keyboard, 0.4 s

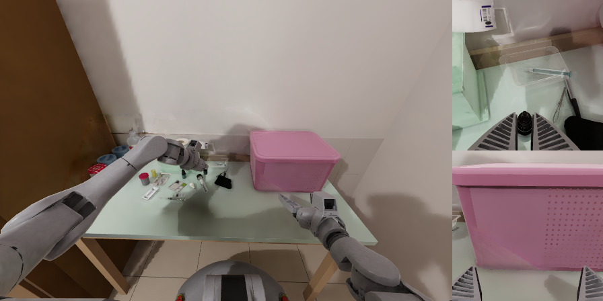R 282 479 449, 0 34 94, 100 0 0, 118. L -119 511 688, 22 71 67, 95 0 -32, 17. Base. Camera 597, 0 50 86, 100 0 0

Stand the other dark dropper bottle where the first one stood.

L> a67 r1 w6 q5 x7
